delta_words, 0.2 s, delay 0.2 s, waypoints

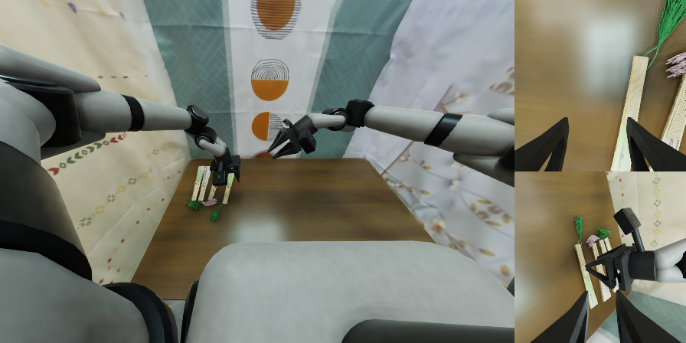R 48 274 346, -77 60 -22, -64 -72 25, 23. L -99 428 370, 17 98 -10, -99 17 -2, 49. Base. Camera 533, 0 72 70, 100 0 0

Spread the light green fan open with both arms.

R left 1 up 1 away 1 tipaway 0 open 1 L left 20 down 26 away 22 tipaway 4 cw 2 tipleft 6 open 1 B500500500
